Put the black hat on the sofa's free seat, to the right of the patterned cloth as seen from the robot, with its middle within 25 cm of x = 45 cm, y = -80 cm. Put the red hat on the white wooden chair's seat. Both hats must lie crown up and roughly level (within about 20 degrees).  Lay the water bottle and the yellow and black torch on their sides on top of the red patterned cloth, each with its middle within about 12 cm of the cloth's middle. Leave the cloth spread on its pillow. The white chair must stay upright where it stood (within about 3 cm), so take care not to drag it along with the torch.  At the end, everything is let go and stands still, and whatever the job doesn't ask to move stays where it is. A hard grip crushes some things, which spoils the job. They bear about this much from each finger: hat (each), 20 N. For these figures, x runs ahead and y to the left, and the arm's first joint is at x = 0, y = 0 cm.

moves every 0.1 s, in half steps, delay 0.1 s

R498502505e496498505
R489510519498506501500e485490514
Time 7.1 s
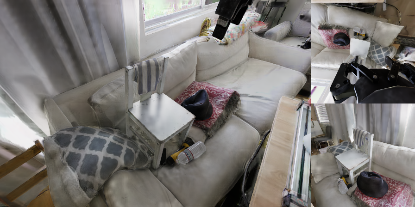C543 R536535332484597516436503423089e662467288

R476522541496512500500e466482531
R461538574491520500500e441470551
R450560604490528498500e414462573
R439584630489536497500e388460593
R434610653490542494500e366464611
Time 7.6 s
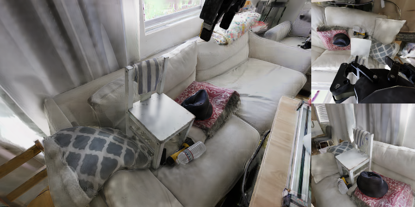C543 R532540342484598514430499429089e655465293

R436638670492548493500e346474624
R447668682493552490500e330490632
R464694694497554486500e320510635
R475644636499538489500e364514599
R491656640504538487500e361532598
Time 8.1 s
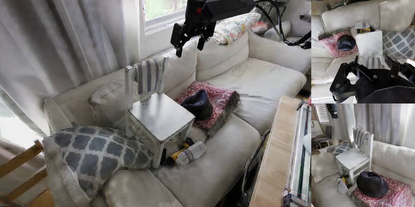C543 R526568374492599513412499453089e631461313

R511670649510540484500e361548596
R544700673515546481500e350568602
R536654632512534485500e383558578
R553666635515530481500e377574576
R570668633519530479500e380586573
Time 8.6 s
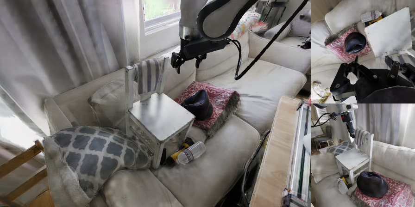C543 R534604403506598518403511477089e605471332

R595676642524530477500e379602571
R613678642526526476500e381614570
R617664631526520476500e392618562
R608640613525516478500e407612550
R590608593522510482500e424600537
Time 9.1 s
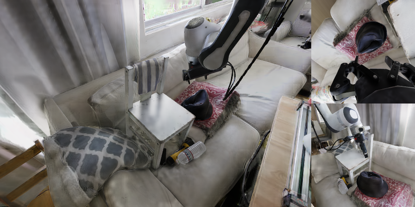C543 R555632424522594527403525494089e589485343

R568576571518506486500e442580523
R542546551515504490500e461554511
R516520532510502493500e477530503
R501502520507502496500
R496494513
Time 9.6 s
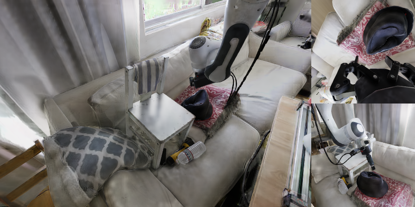C543 R567646434530590533405532500089e580498348

R498492510
R502494508
R503496505
R505496504
R504498503
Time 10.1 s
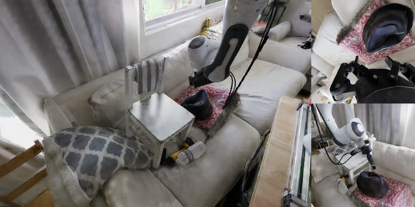C543 R566646435530589534405531500089e580499348

hold
hold
hold
hold
hold
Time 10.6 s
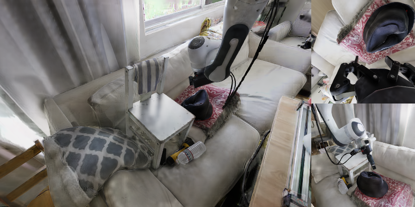C543 R567645435530589534405532501089e579499348

hold
R505516502500500500460
R511532503498500501460
R517554507496502502460
R521570510496504505461
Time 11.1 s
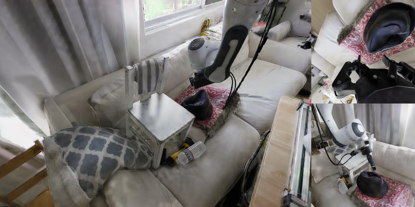C543 R568648435532588534406534501064e579501349

R512558510496502506472
R508558507497502508483
R502554504497502508493
R496542500497502508500
R495542498497502508500
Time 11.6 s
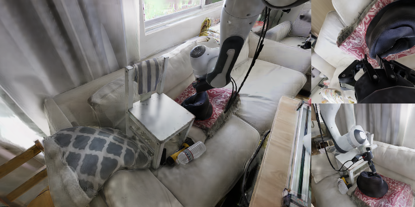C543 R573656436533588533406535502037e577507352

R495540498497500508500
R495538498497500508500
R495534498497502508500
R496530500497502508500
R495528498497502508500
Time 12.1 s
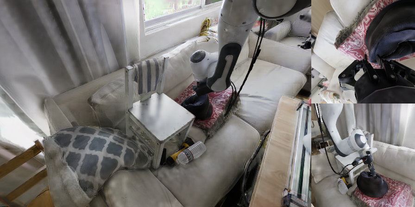C543 R574662436534588534406535502037e575511353

R495528498496502509500
R496530497496502509500
R496528497496502509500
R496524497497502508500
R495520496497502508500
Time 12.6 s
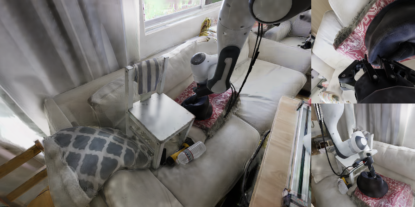C543 R574664437533588533406535501037e575514354

R495520496497502508500
R495520496497502508500
R495518496497502508500
R495518496497502508500
R497514495496502506500
R497510495
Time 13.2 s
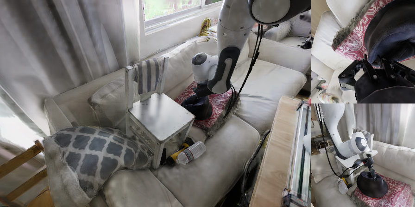C543 R574666437531589533405532503037e575514355

R497506495
R497504495
R497502495
R498502496
hold
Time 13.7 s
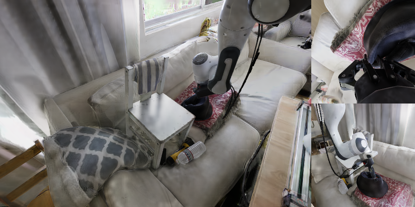C543 R574666437530590532405531503037e576514356

hold
hold
hold
R499500498500500500480
R499500498500500500480
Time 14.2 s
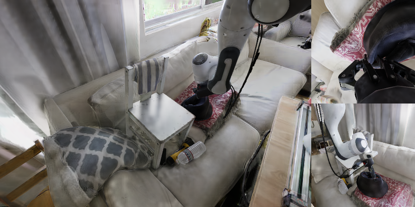C543 R573667436530590532405531502035e576515356

R502500499499500498483
R508500498499500498493
R504498498
R504498498
R504498498
R504498498
R504498498
R504498498
R504498498
R504500498500500509500
R504500498501500520500
R505498497501500529500
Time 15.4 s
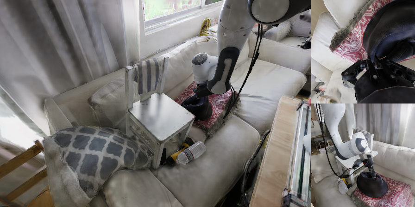C543 R573667436528591532404529502017e576515357

R508494498501500533500
R514484497500502531500
R520474494498502528500
R523452493499502521500
R527432491498502514500
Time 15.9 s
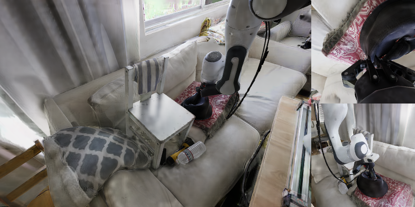C543 R574667437512594533401513501017e580513361

R526396489497502508500
R525366487
R521340485497500499500
R520362483
R518352477
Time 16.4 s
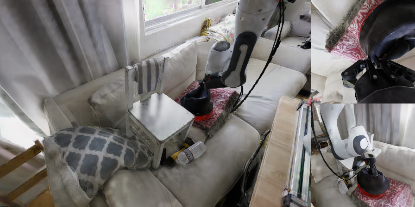C543 R575655439508594534400507502017e587503361

R521368476497500495500
R521376476497500495500
R521404476
R521432476
R521454476
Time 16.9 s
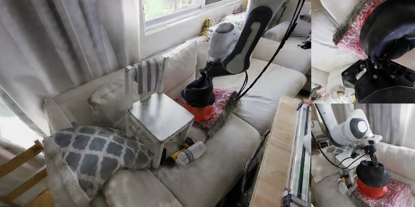C543 R575638439509594533400509502017e594489355

R520466478
R519470484
R518468486
R513466491
R509468495
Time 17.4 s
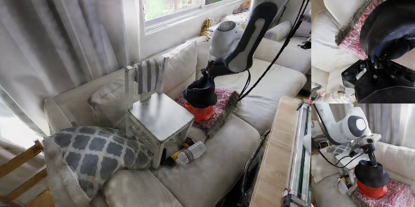C543 R577637436510594532401510501017e596487354

R506476499
R503486501
hold
R496504502
R496508502
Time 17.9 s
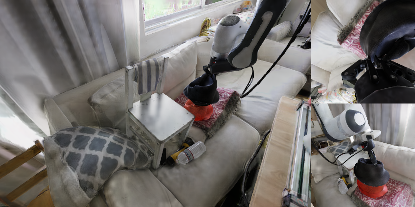C543 R578632436510594532400510501017e599483352

R497508504
R498508505
R498508505
R501508506
R499506507
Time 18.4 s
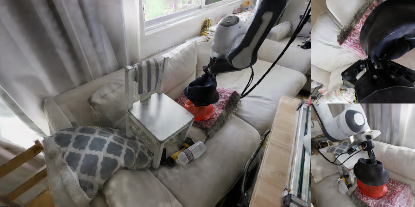C543 R578632435510594532400510502017e599483352

R498506505
R495504507
R495502507
R495500507
R496500505
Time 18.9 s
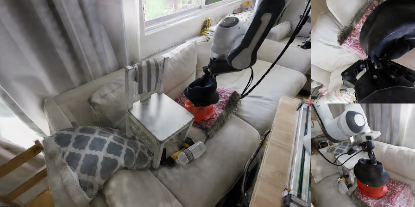C543 R578633436510594532401510502017e598484352

hold
hold
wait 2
R521500510500504500500
R540502522502508499500
R565504534501512497500
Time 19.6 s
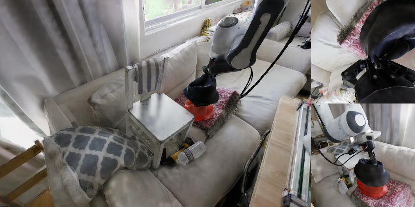C543 R579633437511594533401510503017e598484352

R580506542503514496500
R579508545501514497500
R580508547501516497500
R580508547502516499500
R575508545503514496500
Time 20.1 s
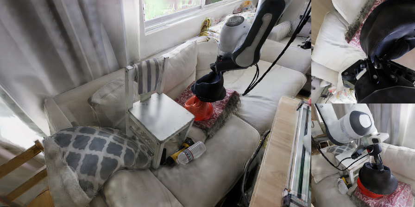C543 R593634444516593533402513512017e600486356

R577508546503514496500
R577510546503514496500
R574510543502514499500
R577510546502516499500
R580510547502518499500
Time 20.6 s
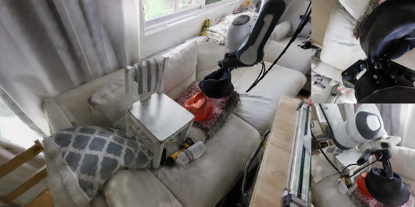C543 R610635453523592533404516523017e603489361

R575510545502516499500
R577510546501516497500
R580510547501516497500
R576510544501516497500
R581510544500516496500
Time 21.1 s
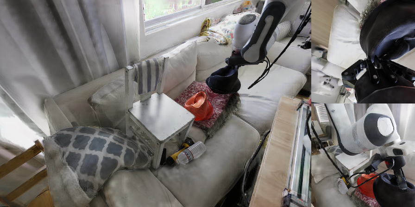C543 R624635461527590533407516533017e607492367

R584512545500516496500
R578512543499516494500
R581512544499516494500
R582512546498516496500
R578512543498514496500
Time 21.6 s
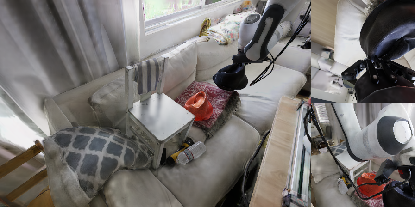C543 R638636468533589532411518542017e610497372

R581512544498514496500
R581514544498514496500
R576514542496514497500
R576518544496514497500
R578522543496516497500
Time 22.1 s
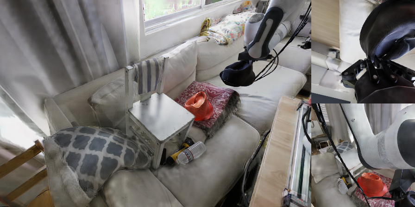C543 R655637477540587530417520553017e615503378

R573524541497516499500
R570538540497516499500
R567552540497518499500
R559558537497516499500
R550576533497512499500
